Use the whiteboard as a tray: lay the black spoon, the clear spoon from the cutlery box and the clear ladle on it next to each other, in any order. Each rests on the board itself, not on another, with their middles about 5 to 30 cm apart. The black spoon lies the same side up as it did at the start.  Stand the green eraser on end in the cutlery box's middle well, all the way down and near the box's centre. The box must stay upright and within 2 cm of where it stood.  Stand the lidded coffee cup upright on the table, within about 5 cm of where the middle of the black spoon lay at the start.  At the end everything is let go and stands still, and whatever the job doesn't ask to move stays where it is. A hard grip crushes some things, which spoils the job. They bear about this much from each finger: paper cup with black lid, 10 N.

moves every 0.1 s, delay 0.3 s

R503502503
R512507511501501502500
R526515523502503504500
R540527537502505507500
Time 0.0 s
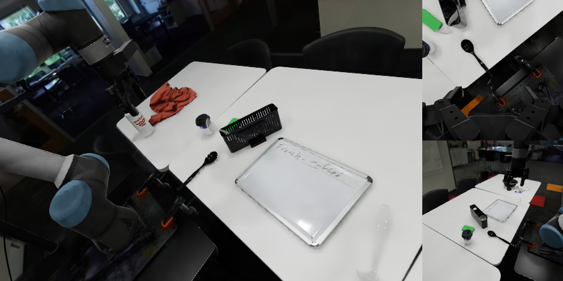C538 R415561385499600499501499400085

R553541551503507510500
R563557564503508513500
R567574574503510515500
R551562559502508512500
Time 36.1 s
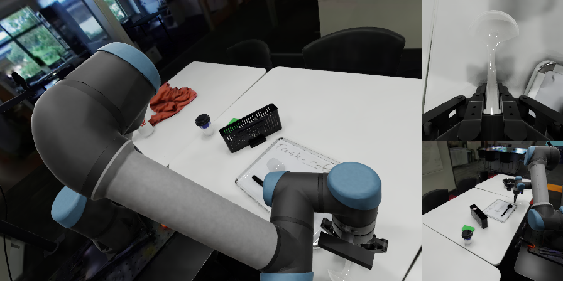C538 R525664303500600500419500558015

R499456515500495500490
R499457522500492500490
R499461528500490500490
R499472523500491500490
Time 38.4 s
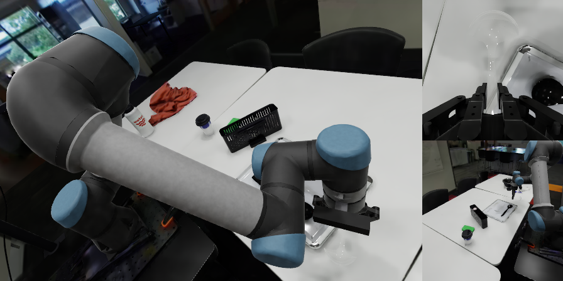C538 R525650317500600500408500539015

R501508609500441500490
R497508611500440500490
R493508607500442500490
R491508597500447500490
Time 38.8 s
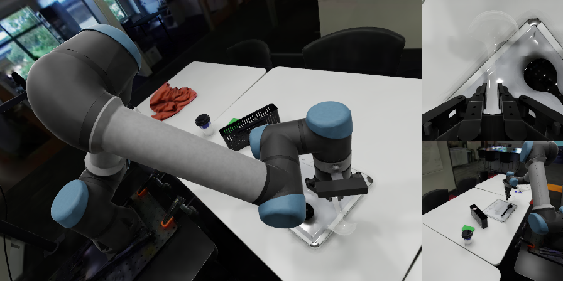C538 R526651340500600500400500496015

R490507582500455500490
R491506561500467500490
R494505540500478500490
R497504523500488500490
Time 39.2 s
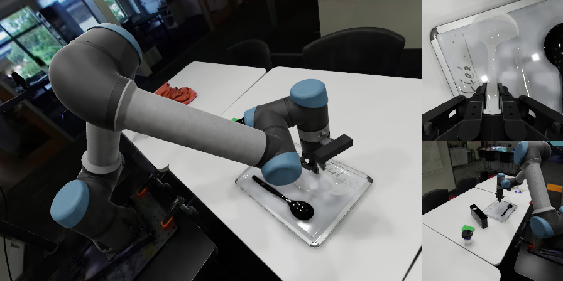C538 R525652362500600500410500456015

R499503512500494500490
R500503506
R501503503
R501503501
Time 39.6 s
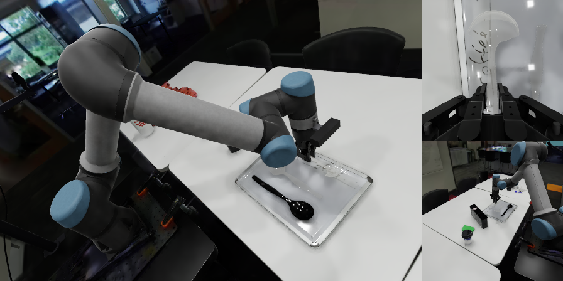C538 R523653371500600500419500441015

R501502501
hold
hold
hold
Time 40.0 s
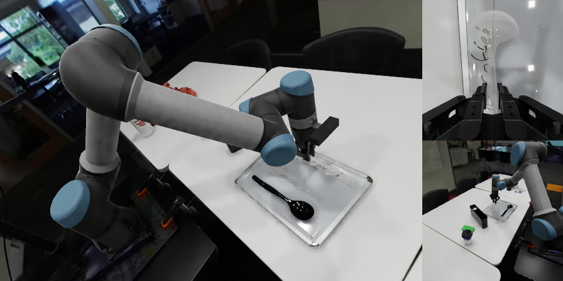C538 R523653372500600500420500440015

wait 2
R500506499
R500512499
R500517499
R499518500
R499518500
R499516499
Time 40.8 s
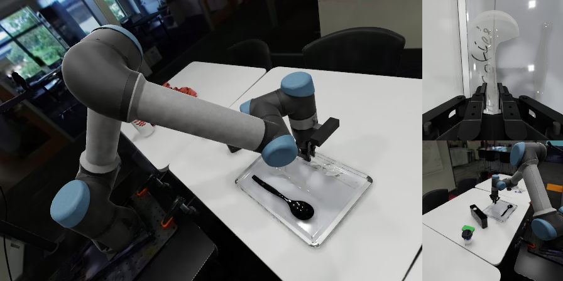C538 R523655372500600500420500440015

R499515499
R499511499500500500525
R499507499500500500525
R499504500500500500525
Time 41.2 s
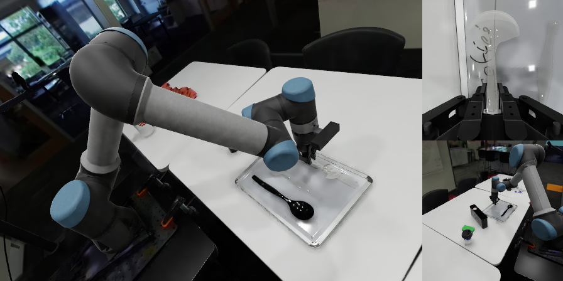C538 R523659372500600500420500440015

R499503499500500500525
R498502499500500500516
R498502499
R499501500
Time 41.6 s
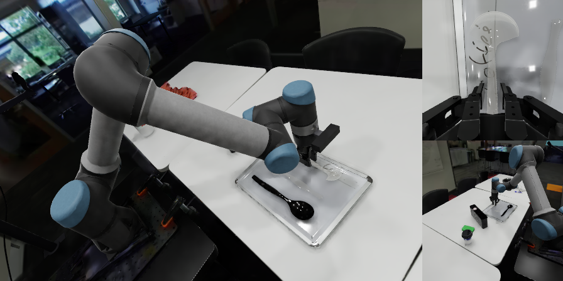C538 R524660372500600500420500440038

hold
hold
hold
hold
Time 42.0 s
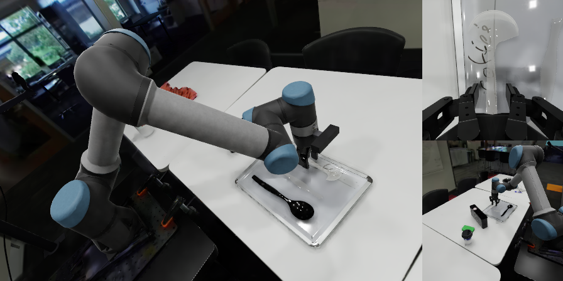C538 R523661372500600500420500440040

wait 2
R500484500
R499468500
R489451510500496500540
R478439519500493500540
R464437531500489500540
R453438540500486500540
R446440546500484500531
R457455537500487500517
